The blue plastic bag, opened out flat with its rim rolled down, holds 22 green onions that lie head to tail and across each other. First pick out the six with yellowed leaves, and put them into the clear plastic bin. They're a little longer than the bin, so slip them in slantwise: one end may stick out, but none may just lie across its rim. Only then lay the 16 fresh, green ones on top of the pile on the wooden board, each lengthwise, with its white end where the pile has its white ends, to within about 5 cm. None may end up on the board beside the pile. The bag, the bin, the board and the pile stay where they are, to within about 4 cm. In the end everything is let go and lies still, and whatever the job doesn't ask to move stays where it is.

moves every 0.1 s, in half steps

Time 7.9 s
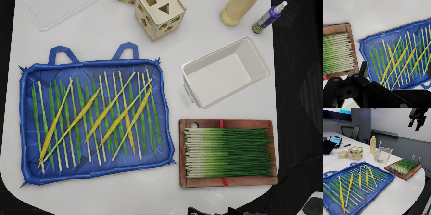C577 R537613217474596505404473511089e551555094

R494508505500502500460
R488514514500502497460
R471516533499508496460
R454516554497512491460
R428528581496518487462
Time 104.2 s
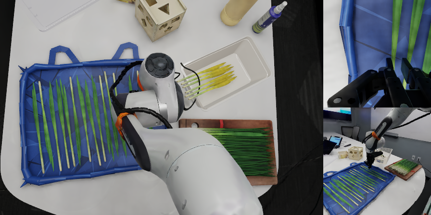C577 R515710296500600499401500483019e534572204

R503498503
R503496500
R503494497
R502496496
R502496496
R502496496
R502496496
R502496496
R502496496
R502496496
R502496496
R502496496
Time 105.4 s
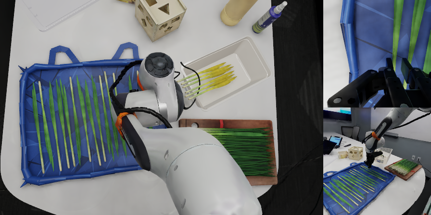C577 R515710296500600499401500483019e534572205

R500498494
R500500494
R500500494
R500500494
hold
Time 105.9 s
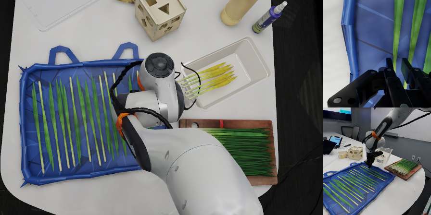C577 R515710296500600499401500483019e534572204

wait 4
R498506504
R501510507
R501516507
R501522507
R498524507
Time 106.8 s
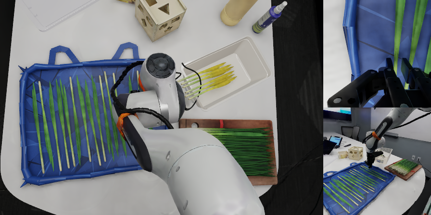C577 R516710295500600499401500484019e534572204

R498528507
R497530506
R498530507
R498528507
R497524508
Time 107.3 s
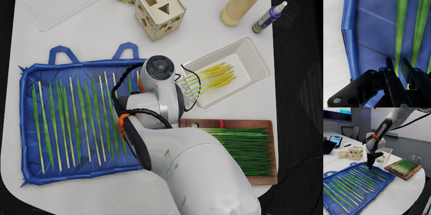C577 R516712295501600499401500484019e534573205

R497518508
R495516510
R495514510
R498514510
R498514510
R498510510
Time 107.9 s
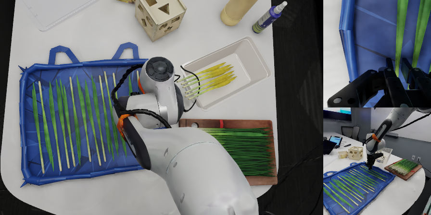C577 R516714295500600499401500484019e534574206

R498506510
R497502508
R498502507
R500502503
R500500500
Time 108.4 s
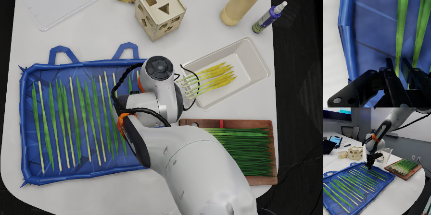C577 R515714296500600500401500484019e534575206

R500500500
hold
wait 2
R500500497500500500481
R500500497500500500481
R500500497500500500484
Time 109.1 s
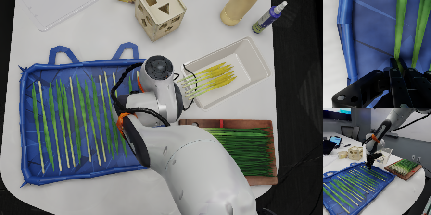C577 R515714297500600500401500483007e534575206

R503500497500500500493
R503500497500500500494
R503500497500500500495
R503500497
R503500497
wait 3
R503488497
R503476497
R504442496
R503408494
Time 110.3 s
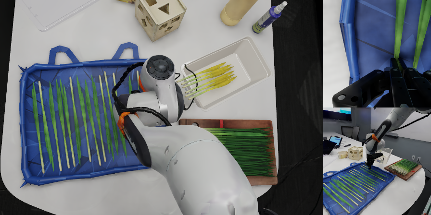C577 R516713297500600500401500483006e535573205

R515360484500490500495
R529324470499480499495
R557306447499464499495
R579304429499452499495
R601326408497440500495
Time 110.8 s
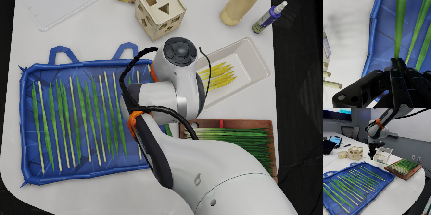C577 R524686296500600501406500466006e540560194

R612348395497430500495
R623386385499420499495
R627416381499414499495
R630454378499410499495
R631480380500408500495
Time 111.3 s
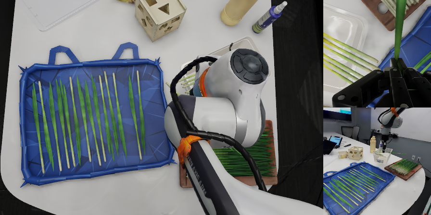C577 R549669280500600499435499424006e549548175

R630510384501410499495
R629532392503410500495
R618560406506416500495
R609582417506422500495
R583598436506438500495
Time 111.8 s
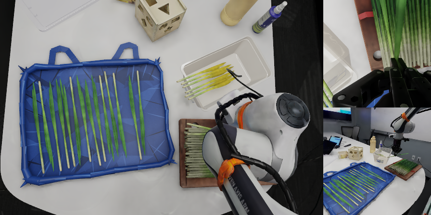C577 R574680261500600497484497401006e554545170

R562608455506452500495
R533604480507470502495
R514596498507482502495
R503574509506492500495
R500554514506496500495
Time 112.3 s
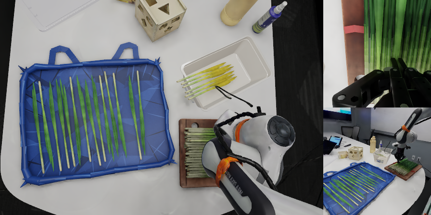C577 R581699254500600497502496400006e557549178

R497526517506500500495
R497506520508500500495
R496492523508502500495
R496488523508502500495
R494486520507502502495
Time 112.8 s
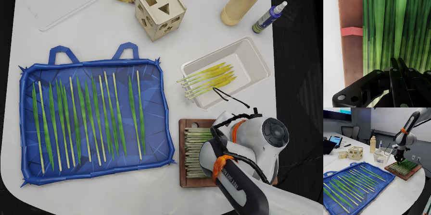C577 R581703254501600497502497400006e558551182

R494488520506502500495
R495488515
R497490511
R497492506
R497494503
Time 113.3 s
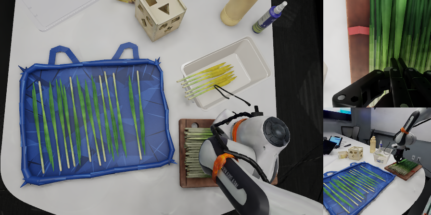C577 R581702256501600499502499400006e557551182

R497496500
R497498497
R499498496
R499500496
R500500494
R500500494
R500500494
R500500494
R500500494
R500500494
R502500496
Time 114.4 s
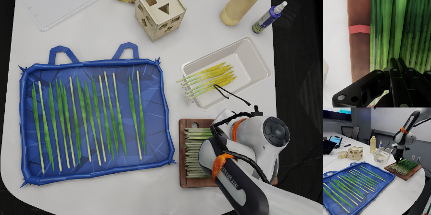C577 R580701257501600500502500400006e557551181

hold
hold
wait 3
R500500500500500500516
R500500500500500500516
R500488500500500500515
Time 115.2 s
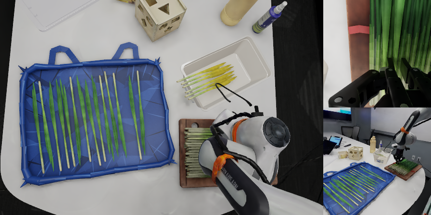C577 R580701256501600500501500400019e557551180

R500476500500500500505
R494442503500502500500
R490414504500506500500
R468378516500518500500
R448354527500530500500
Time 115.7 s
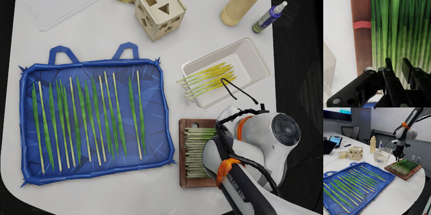C577 R578690258500600500495500400022e555547173

R426340541499542499500
R413338551499548499500
R410368556500552497500
R410400559500554497500
R409462564497558497500
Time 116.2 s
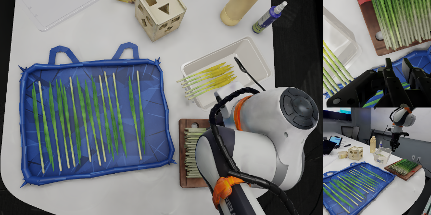C577 R560663265499600501464501407022e551543160

R406510569496562496500
R396558579494568497500
R384590590494574497500
R378612601497576497500
R373622610500578497500
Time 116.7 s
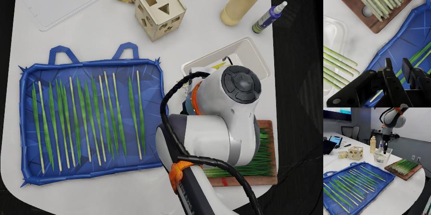C577 R538670274499600499427499432022e547546171

R373630613500578497500
R373632613500578497500
R377632612501574499500
R380634609503572497500
R409640593503556497500
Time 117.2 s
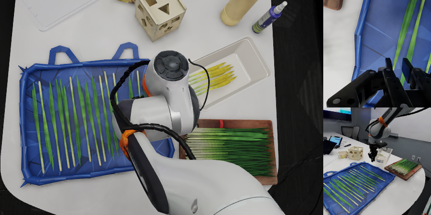C577 R514690288499600498404499474022e538558191

R437644579503542497500
R468628560501524499500
R490608545501514499500
R499572537503506500500
R500546530
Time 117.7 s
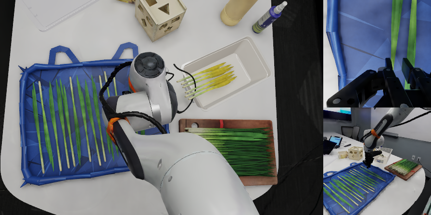C577 R509707293500600498401500487022e533570202

R499528525
R498520521
R498520518
R498522516
R498524513
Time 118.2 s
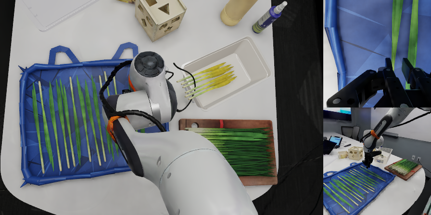C577 R509707295500600499401500488022e532571203

R500520511
R500514508
R500504506
hold
R500494500
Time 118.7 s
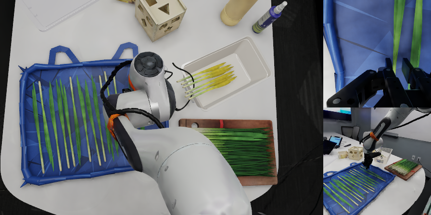C577 R509710297500600499401500488022e532574205

R500494497
R500496494
R499496493
R499496493
R499496493
R499496493
R499496493
R499496493
R499496493
R499496493
R502498493
R502498493
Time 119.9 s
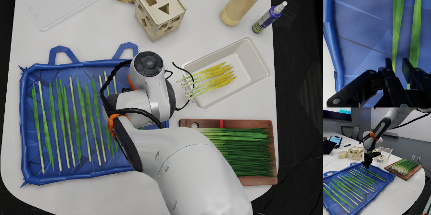C577 R508710297500600500401500488022e532573205

R503500494
R502500496
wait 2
R500504503
R498510507
R498516507
R497522506
R497524506
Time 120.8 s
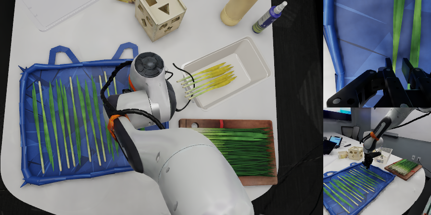C577 R509710296500600499401500488022e532573205

R498528507
R498528507
R500528508
R498526510
R497524511
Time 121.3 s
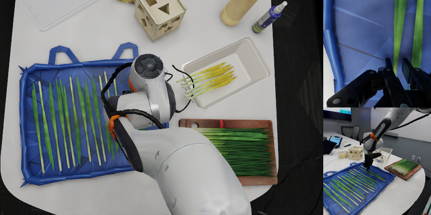C577 R509712295500600498401500488022e532574205

R497520514
R497518514
R495516515
R495516515
R495516515
R497512514
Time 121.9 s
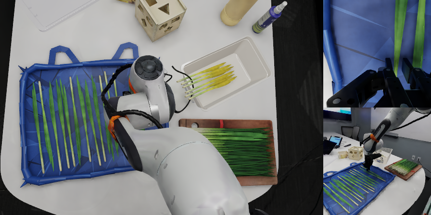C577 R509714295500600499401500488022e532575206

R498508513
R498502510
R498502507
hold
R500500500
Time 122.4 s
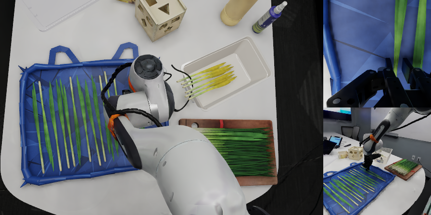C577 R508714297500600500401500488022e532576206

R500500500
hold
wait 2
R500500497500500500479
R500500497500500500479
R500500497500500500482
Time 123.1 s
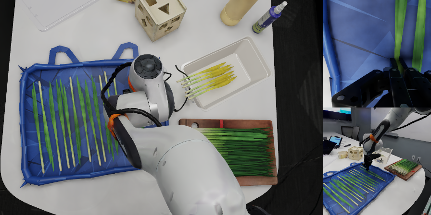C577 R508714297500600500401500488007e532576206

R503500497500500500493
R503500497500500500494
R502500496500500500494
R500500497500500500494
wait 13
R502488496
R502476496
R506446495500498500495
R509414492500496500495
R536378477500480500495
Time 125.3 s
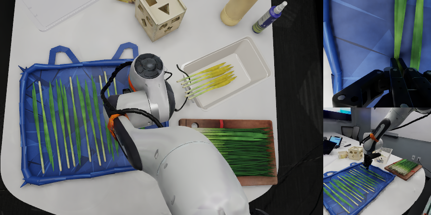C577 R508710297499600501401499487006e533573204

R562354458499464499495
R598348432496446498495
R622350413494436497494
R632358401494428497494
R635364395497424497494
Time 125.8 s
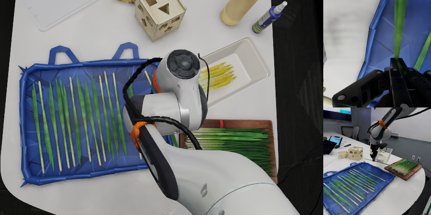C577 R525688289498600500410499456006e542558191

R634370394499422496494
R631374394499420496494
R629380395499420496494
R628386397500420497494
R619410405500424497494
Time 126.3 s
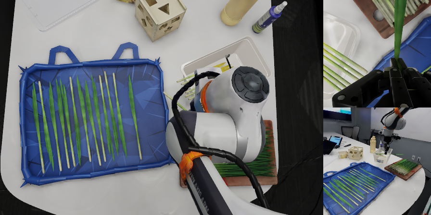C577 R550670273500600500441500419006e549546171

R610434413499430499494
R605488419499434499494
R604532421499434499494
R603580428500436500494
R602608440501438499494
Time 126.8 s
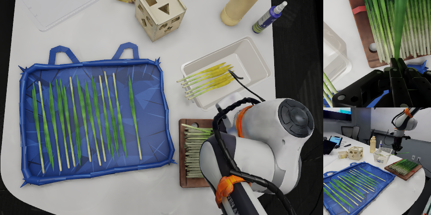C577 R569674258500600498479498402006e553543162

R586620455504448499494
R570626470504456499494
R544610492504472499494
R528594507503482500494
R518566519503490500494
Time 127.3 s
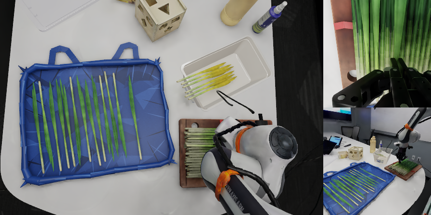C577 R579697249500600498499498400006e556547173

R512546524504492499494
R512520527504494499494
R509504530
R507492531
R507488531
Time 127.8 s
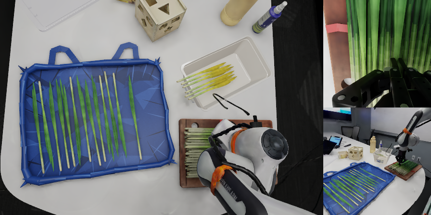C577 R580703248500600498501498400006e557549178

R507486531
R507486531
R506490527
R504494516
R503500506
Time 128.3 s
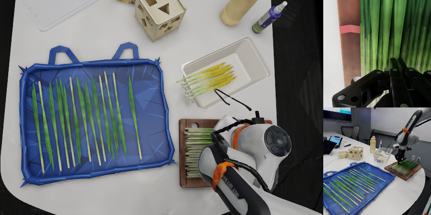C577 R580701253501600501502501400006e557549178

hold
R499502496
R499502496
R497500497
R497498497
hold
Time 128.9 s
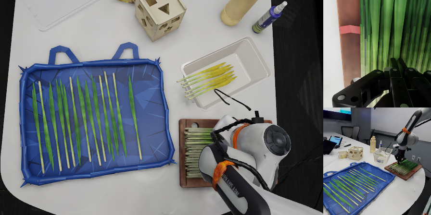C577 R581702252501600500502500400006e557550179

hold
hold
hold
R500498500500502500516
R500498500500502500516
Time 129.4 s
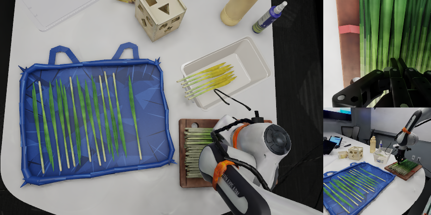C577 R580702252500600500502500400012e557550179

R500486500500502500515
R500474497500502500506
R489448500500508500500
R479426501500514500500
R442424505501532499500
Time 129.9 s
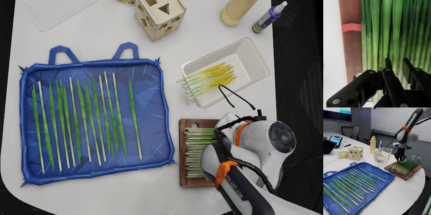C577 R579696253499600499498499400022e556548176

R409428508500548497500
R371446511500566497500
R347460509499578496500
R338478509499586496500
R338488509500592494500
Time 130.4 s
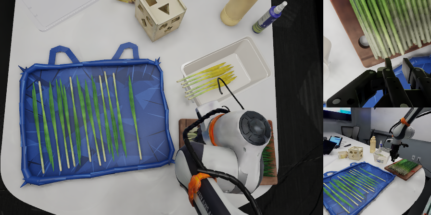C577 R553688257498600499456498410022e550545169

R341502512500594494500
R345512516500594494500
R349528523500594494500
R349546529499592496500
R359564531500586497500
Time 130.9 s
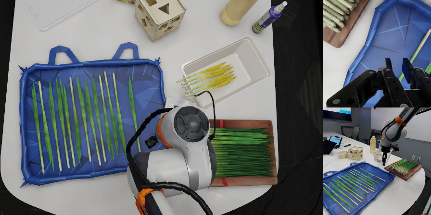C577 R523689259499600498414498449022e543547173

R367578534502582496500
R403598534503562494500
R431612532503546494500
R468606527504528496500
R491594525504516496500
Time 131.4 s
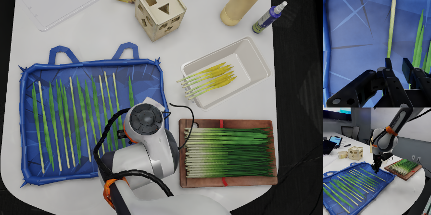C577 R505703261499600497402498479022e535554185

R504562521504508496500
R506536519507504496500
R505516517507504496500
R504508513507502496500
R504506510507502496500
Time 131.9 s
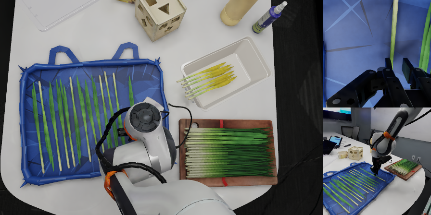C577 R505708262499600497402498481022e534558190

R505508509507502496500
R504510504
R503510500
R502508496
R502504496
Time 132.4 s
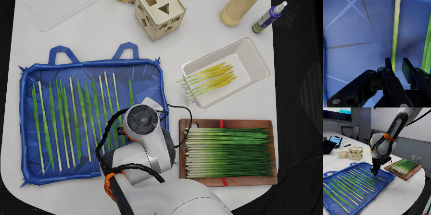C577 R506710264500600500402500482022e533559190

R502500496
R503498497
R503496497
R501496499
R500496497
R500496497
R500496497
R501496499
R500494500
R500494500
R501496499
hold
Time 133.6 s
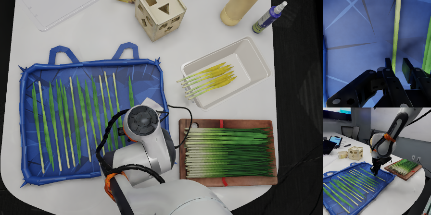C577 R506710264500600500402500482022e533559190

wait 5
R500504503
R498510507
R500516506
R500522506
R500524506
R500528506
R498528507
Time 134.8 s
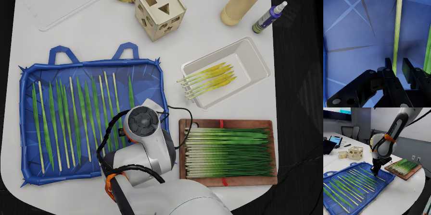C577 R506711263500600500402500482022e533559191

R498528507
R498526507
R498522507
R497518508
R497516508
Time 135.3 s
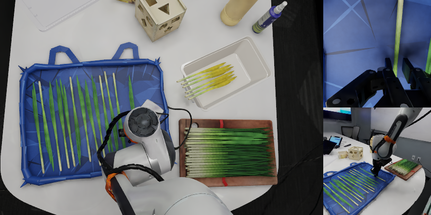C577 R506712262500600499402500482022e532560192

R497514508
R497514508
R497514508
R497512508
R498506510
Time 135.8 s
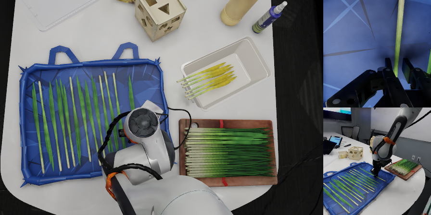C577 R506714263500600500402500482022e532561193

R498502510
R500500500
hold
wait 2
R501500499500500500478
R501500499500500500478
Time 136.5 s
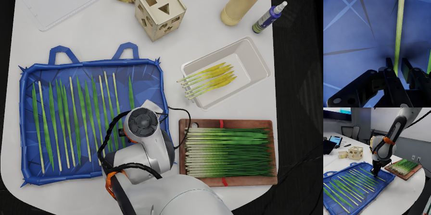C577 R506714263500600500402500482014e532561193

R501500499500500500481
R500500497500500500492
R500500497500500500494
R500500497500500500495
R500488497500500500495
R500476497
R503442497
R503410497
